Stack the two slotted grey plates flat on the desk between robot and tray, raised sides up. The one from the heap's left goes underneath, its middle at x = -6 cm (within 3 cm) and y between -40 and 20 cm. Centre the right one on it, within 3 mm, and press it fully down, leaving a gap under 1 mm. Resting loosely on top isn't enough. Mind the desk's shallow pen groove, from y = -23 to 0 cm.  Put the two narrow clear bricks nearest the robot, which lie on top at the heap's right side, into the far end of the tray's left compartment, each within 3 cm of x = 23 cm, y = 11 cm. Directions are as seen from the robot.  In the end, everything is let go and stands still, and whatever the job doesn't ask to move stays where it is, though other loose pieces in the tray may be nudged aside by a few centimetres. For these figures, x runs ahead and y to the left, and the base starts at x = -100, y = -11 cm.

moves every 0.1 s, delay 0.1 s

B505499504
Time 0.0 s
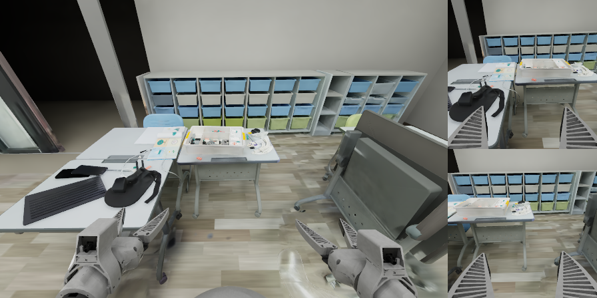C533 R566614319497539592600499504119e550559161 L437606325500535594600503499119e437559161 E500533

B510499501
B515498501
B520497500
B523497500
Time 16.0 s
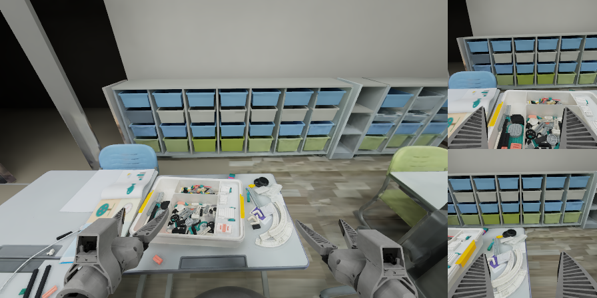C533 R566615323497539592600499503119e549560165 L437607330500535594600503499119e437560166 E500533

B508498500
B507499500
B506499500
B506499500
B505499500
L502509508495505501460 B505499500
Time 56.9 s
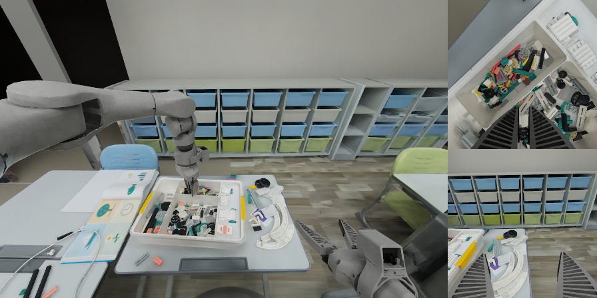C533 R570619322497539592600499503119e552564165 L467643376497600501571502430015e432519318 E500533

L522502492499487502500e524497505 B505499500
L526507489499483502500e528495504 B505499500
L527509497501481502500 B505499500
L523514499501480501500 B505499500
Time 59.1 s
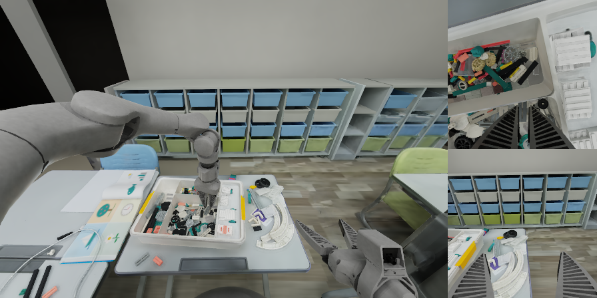C533 R570619322497539592600499503119e552564165 L482660371495600497595504470015e449526321 E500533

B505499500
B505499500
L499502501 B505499500
L499504501 B505499500
L499505499 B505499500
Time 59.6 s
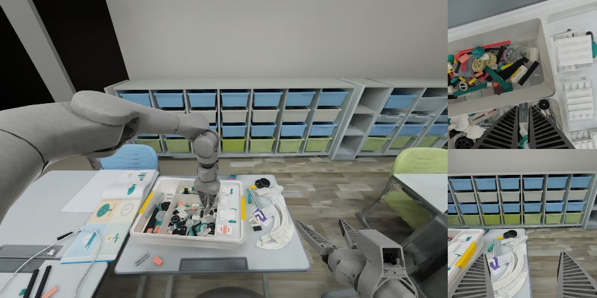C533 R570619322497539592600499503119e552564165 L481660371495600498595504470015e449527321 E500533

L500505498 B505499500
L500506499 B505499500
L500506499 B505499500
L500505499 B505499500
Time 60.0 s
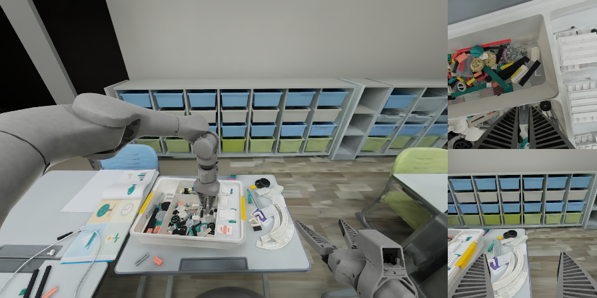C533 R570619322497539592600499503119e552564164 L481662371495600498595504470015e449528321 E500533

L500505500 B505499500
L499505500 B505499500
L499505499 B505499500
L500504499 B505499500
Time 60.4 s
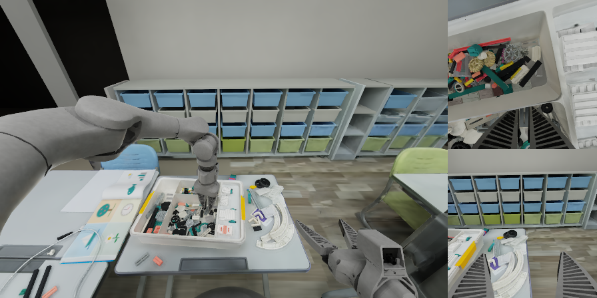C533 R570619322497539592600499503119e552564165 L481663371495600498595504470015e449529321 E500533

L500502500 B505499500
B505499500
L501501499 B505499500
L500501498 B505499500
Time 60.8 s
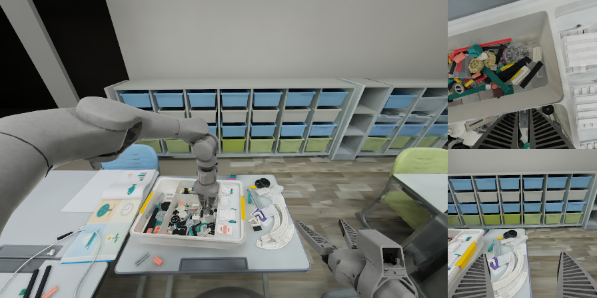C533 R570619322497539592600499503119e552564164 L480664371495600498595504470015e449529321 E500533

L500501498 B505499500
L501501498 B505499500
L501501498 B505499500
L500501498 B505499500
L500501498 B505499500
L500501498 B505499500
L500501498 B505499500
L501501498 B505499500
L501501498499501500495 B505499500
L500501498499501500495 B505499500
L499501498500501500495 B505499500
L500501499500500500495 B505499500
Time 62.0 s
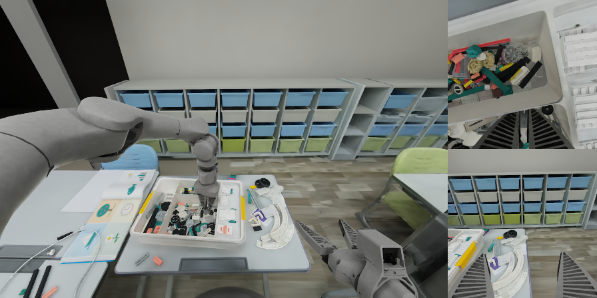C533 R570619322497539592600499503119e552564164 L481664371495600498595504470011e450529321 E500533

L500501499499500500495 B505499500
L498498500499500500506 B505499500
L497496500 B505499500
L499490500 B505499500
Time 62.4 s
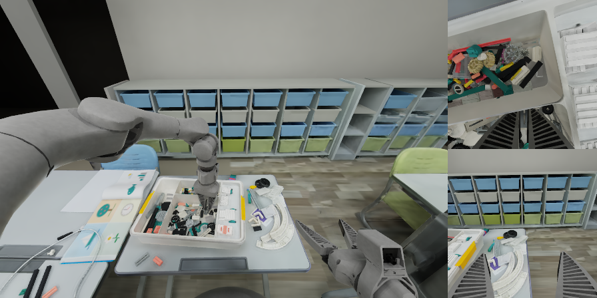C533 R570619322497539592600499503119e552564165 L480664371495600497595504470011e450529321 E500533

L500484501 B505499500
L500472501500502500500 B505499500
L500463501500504499500 B505499500
L491457493501506499500 B505499500
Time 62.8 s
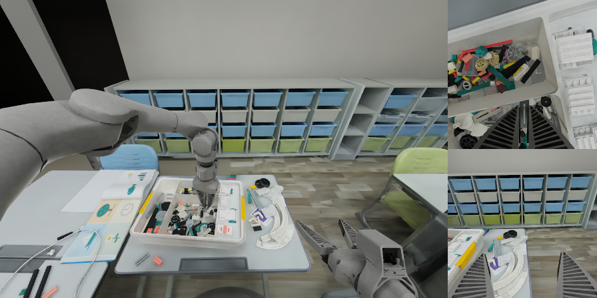C533 R570619322497539592600499503119e552564165 L480657371495600497594503467011e447524321 E500533

L482456484500507499500 B505499500
L477470482500506499500 B505499500
L473486480500505499500 B505499500
L471494478501504499500 B505499500
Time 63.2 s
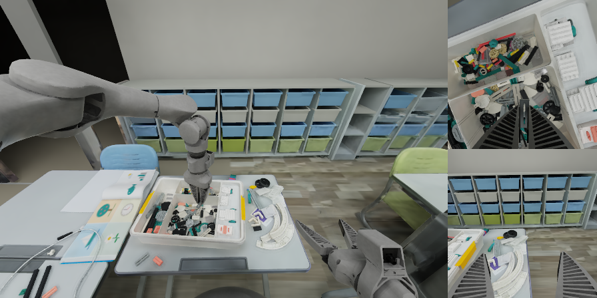C533 R570619322497539592600499503119e552564165 L473644364496600497591502458011e434514317 E500533

L472496478501503499500 B505499500
L473497479500504499500e469490484 B505499500
L473497479500504499500e471491484 B505499500
L474495479501504499500 B505499500
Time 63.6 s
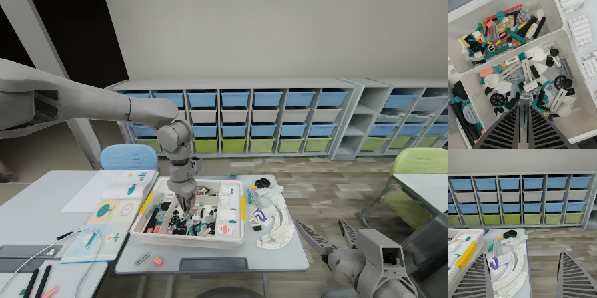C533 R570619322497539592600499503119e552564165 L462644354497600497588502452011e420511311 E500533

L474497478500503499500 B505499500
L474498477500503499500 B505499500
L473498477500504499500 B505499500
L473498476500504499500 B505499500
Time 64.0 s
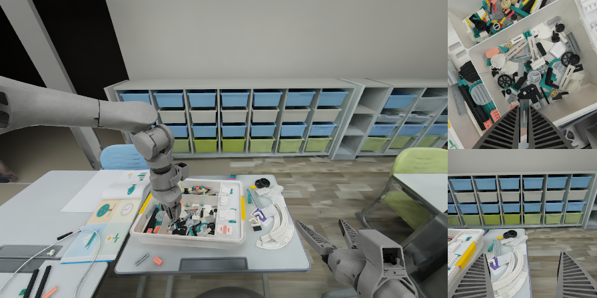C533 R570619322497539592600499503119e552564165 L451643345497600498585501447011e407510303 E500533

L472498476499504500500 B505499500
L473498475499504500500 B505499500
L473498476500504499500 B505499500
L473498476500503499500 B505499500
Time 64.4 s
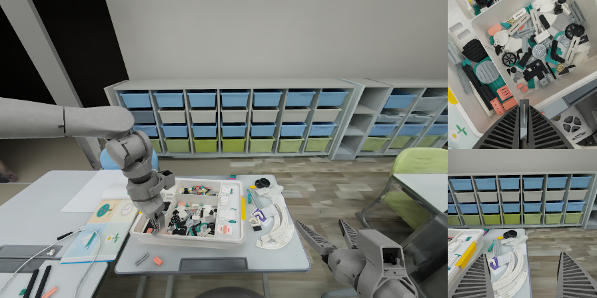C533 R570619322497539592600499503119e552564165 L440643335497600498581501442011e396512293 E500533

L474505476500504499500 B505499500
L475512477499505499500e482507472 B505499500
L477514476499504499500e486506475 B505499500
L486515490501504499500 B505499500
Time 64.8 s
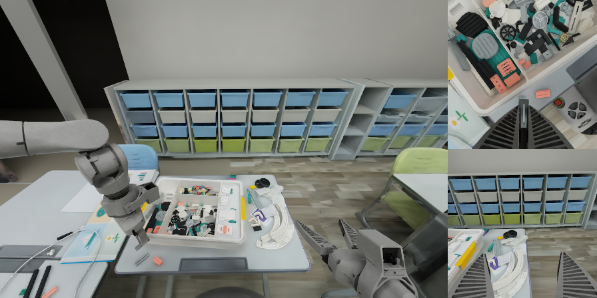C533 R570619322497539592600499503119e552564165 L429648324498600497577499436010e387516282 E500533

L495518498501503499500 B505499500
L498520497499502499500 B505499500
L498518496499502500500 B505499500
L497513498e504496508 B505499500
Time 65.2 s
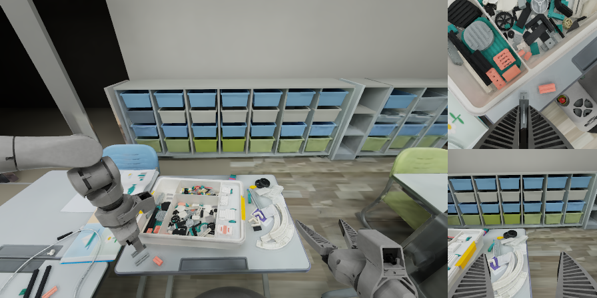C533 R570619322497539592600499503119e552564165 L426654323499600498574499433010e386518279 E500533

L499511498e506493509 B505499500
L499503511502501500500 B505499500
L499504508 B505499500
L499505503 B505499500
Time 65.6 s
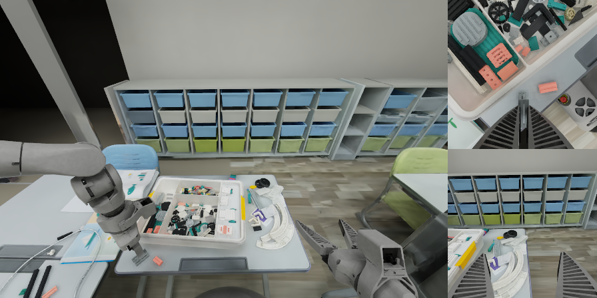C533 R570619322497539592600499503119e552564165 L426659322499600497573499432010e387517282 E500533

L499506500e506493508 B505499500
L498506500e507491509 B505499500
L500501510 B505499500
L500502506 B505499500
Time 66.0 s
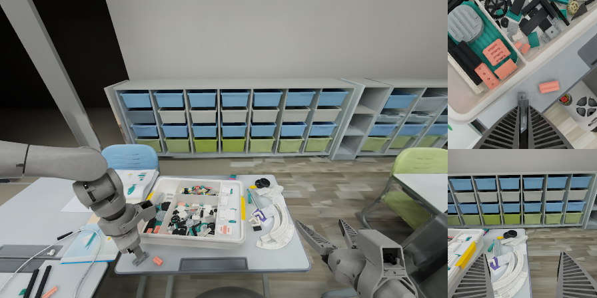C533 R570619322497539592600499503119e552564165 L426662321499600497573499432010e389516284 E500533

L500502501 B505499500
B505499500
B505499500
B505499500
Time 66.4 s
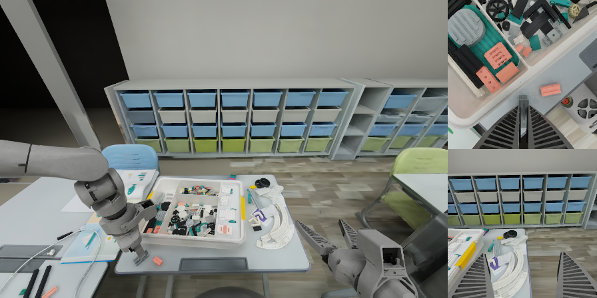C533 R570619322497539592600499503119e552564165 L426662322499600497573499432010e389516285 E500533

L499503501 B505499500
L499506501500501499500 B505499500
L499507501 B505499500
L498506501 B505499500
L499504501 B505499500
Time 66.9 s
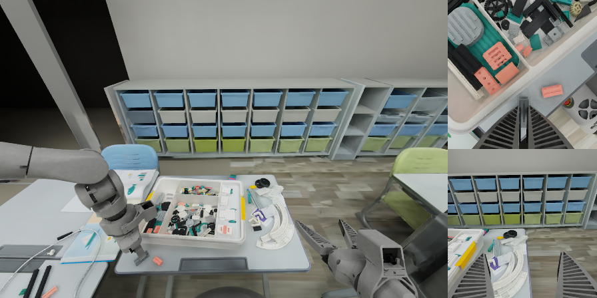C533 R570619322497539592600499503119e552564165 L426664322500600497572498431010e390516285 E500533

L499504500 B505499500
L499505501e504495505 B505499500
L499505501501500500500e504495505 B505499500
L501500505 B505499500
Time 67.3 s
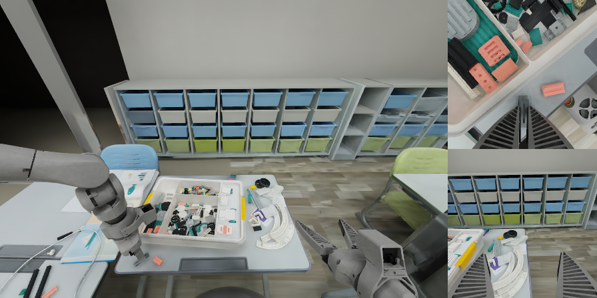C533 R570619322497539592600499503119e552564165 L425667321500600497572498431010e390516287 E500533

L501499505 B505499500
L500499504 B505499500
L499499503 B505499500
L499500502 B505499500
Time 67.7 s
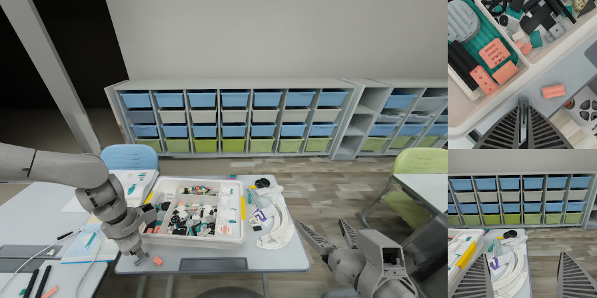C533 R570619322497539592600499503119e552564165 L426667322500600498573498431010e391516287 E500533

B505499500
B505499500
B505499500
B505499500
L500502500 B505499500
L500503500 B505499500
L500503499 B505499500
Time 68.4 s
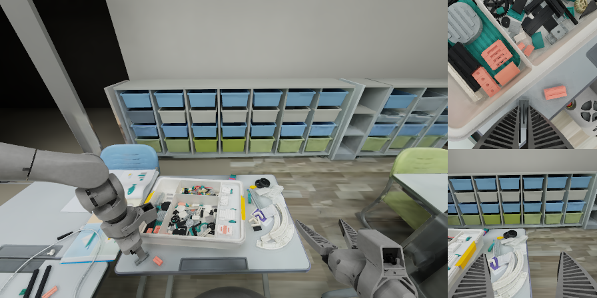C533 R570619322497539592600499503119e552564165 L426667323500600498572499431010e391516287 E500533

L500502499 B505499500
L500502499 B505499500
L500502499 B505499500
L500502499 B505499498
L500502499 B505499498
L500502499 B505499499
L500502499 B505499499
L500502499 B505499500
L500502499 B505499500
L500502499 B505499501
L500502499 B505499501
L500502499 B505499501
L500502499 B505499500
L500498499 B505499500
L501495499 B505499500
L501492498 B505499500
L500491498 B505499500
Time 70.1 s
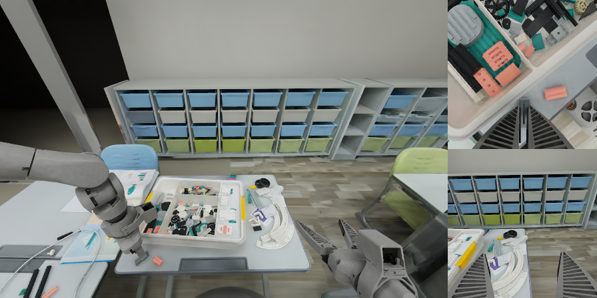C533 R570619322497539592600499503119e552564165 L426666323500600499572499431010e391515287 E500533

L501494498 B505499500
L502498497 B505499500
L501500496 B505499500
L501500496 B505499500
